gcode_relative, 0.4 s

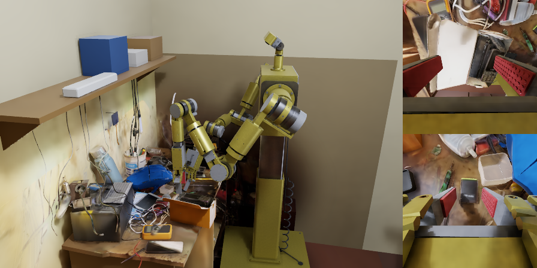R 461 141 29, 31 48 -82, 84 -54 0, 48. L 402 441 185, -4 2 -100, 0 -100 -2, 83. Camera 126 1768 928, 13 -93 -34, -99 -14 0

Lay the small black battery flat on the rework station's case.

T1 G91 G1 X0.4 Y0.0 Z-2.4 A0.0 B0.0 C0.0 S48.5
